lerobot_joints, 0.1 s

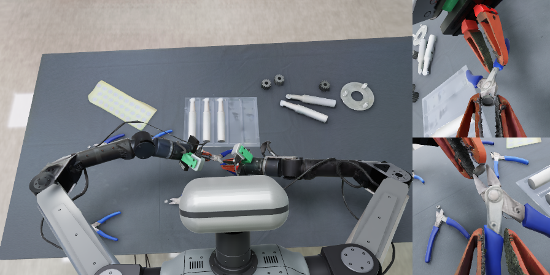R joints 8 134 -52 -59 -25 46, 362 -30 130, 28 85 -45, 86 -43 -28, 16. L joints -22 138 -65 -7 33 78, 386 34 167, -2 -82 -57, -69 43 -58, 10. Camera 28 43 1165, 39 -1 -92, -7 -100 -2
{"right_j1.pos": 8.3, "right_j2.pos": 133.8, "right_j3.pos": -52.3, "right_j4.pos": -59.4, "right_j5.pos": -25.0, "right_j6.pos": 46.4, "right_grip.pos": 19, "left_j1.pos": -22.2, "left_j2.pos": 137.9, "left_j3.pos": -65.1, "left_j4.pos": -7.0, "left_j5.pos": 33.1, "left_j6.pos": 77.9, "left_grip.pos": 13}

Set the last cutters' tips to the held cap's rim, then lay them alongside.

{"right_j1.pos": 9.0, "right_j2.pos": 135.3, "right_j3.pos": -52.4, "right_j4.pos": -56.4, "right_j5.pos": -32.4, "right_j6.pos": 43.4, "right_grip.pos": 0, "left_j1.pos": -24.1, "left_j2.pos": 135.8, "left_j3.pos": -64.5, "left_j4.pos": -6.7, "left_j5.pos": 37.6, "left_j6.pos": 77.3, "left_grip.pos": 0}
